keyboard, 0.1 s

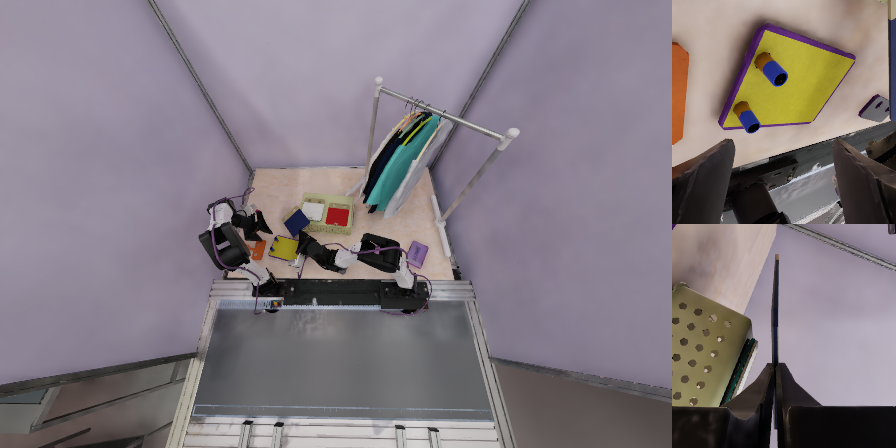R -193 845 405, -75 25 61, -36 -93 -6, 4. L -370 853 402, 48 86 15, 82 -50 27, 69. Camera 962, -3 88 47, 100 3 0

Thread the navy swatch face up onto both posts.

R> a3 r1 s7 k2 q4 j1 x4
